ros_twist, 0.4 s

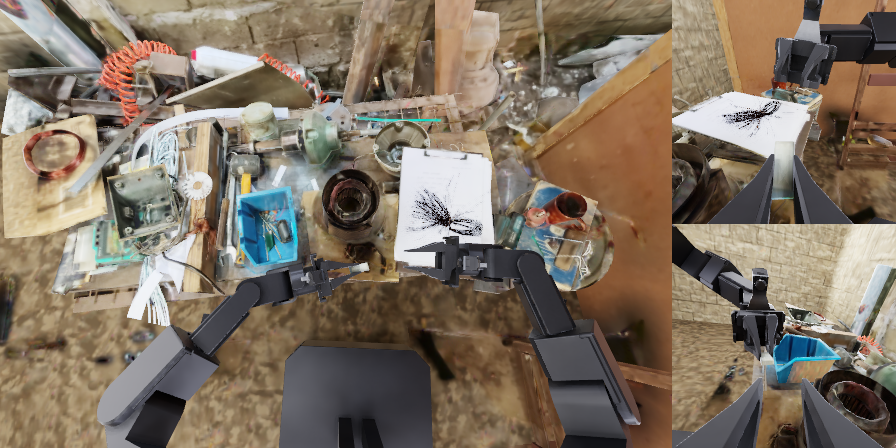R 469 -50 254, 0 100 -2, 99 0 17, 29. L 447 61 215, 27 -96 -6, -96 -27 -8, 14. Camera 374 99 885, 25 1 -97, 4 -100 0

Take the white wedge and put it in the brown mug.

right_twist: {linear: {x: 0.000, y: -0.001, z: -0.001}, angular: {x: 0.00, y: 0.00, z: 0.00}}
right_gripper: {position: 0.030}
left_twist: {linear: {x: 0.030, y: -0.067, z: 0.020}, angular: {x: -0.11, y: -0.19, z: -0.47}}
left_gripper: {position: 0.000}
